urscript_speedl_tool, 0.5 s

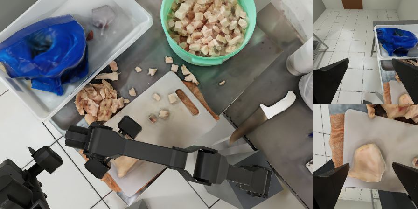R -117 1093 53, 4 100 -1, 63 -2 78, 86. L -337 886 8, -50 65 57, 75 0 66, 86. Camera 1226, 0 99 17, 100 0 0

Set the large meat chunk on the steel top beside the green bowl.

speedl(in_tool([0.010, -0.007, 0.067, 0.00, 0.00, 0.04]), a=5) # right
rq_move(1) # right
speedl(in_tool([0.000, 0.000, 0.000, 0.00, 0.00, 0.00]), a=5) # left
rq_move(0) # left
